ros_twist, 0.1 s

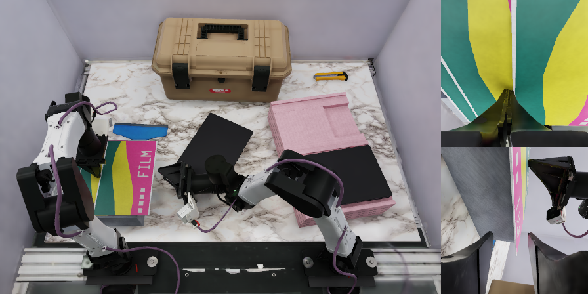R 228 185 98, -1 98 -18, 1 18 98, 45. L 240 382 107, 2 2 -100, 0 -100 -2, 0. Camera -156 25 960, 49 0 -87, 0 -100 0

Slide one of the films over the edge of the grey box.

right_twist: {linear: {x: -0.003, y: 0.000, z: -0.005}, angular: {x: 0.00, y: 0.00, z: 0.00}}
right_gripper: {position: 0.044}
left_twist: {linear: {x: 0.000, y: 0.000, z: 0.000}, angular: {x: 0.00, y: 0.00, z: 0.00}}
left_gripper: {position: 0.000}
